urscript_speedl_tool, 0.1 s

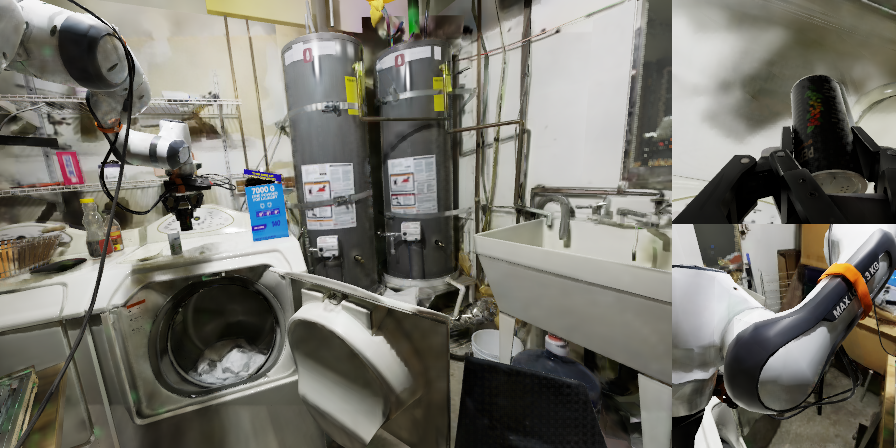R -572 100 1002, -25 90 35, -79 2 -61, 42. Camera 254, -1 17 99, 100 8 0

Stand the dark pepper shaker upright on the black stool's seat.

speedl(in_tool([0.011, -0.001, -0.021, 0.00, 0.00, 0.00]), a=5)
rq_move(249)
